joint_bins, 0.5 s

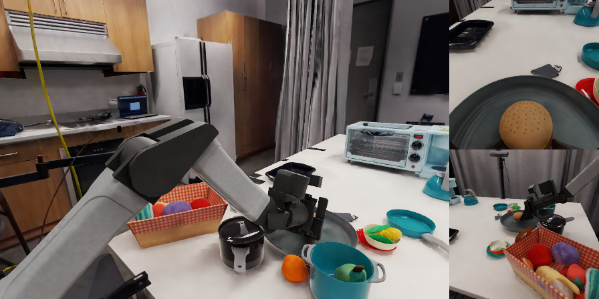R joints -4 140 91 26 -15 -6, 630 -7 43, 90 20 -39, 21 -98 0, 60. Camera 120 -319 423, 59 76 -26, 78 -62 -4

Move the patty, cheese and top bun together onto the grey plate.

128 133 128 133 128 128 181
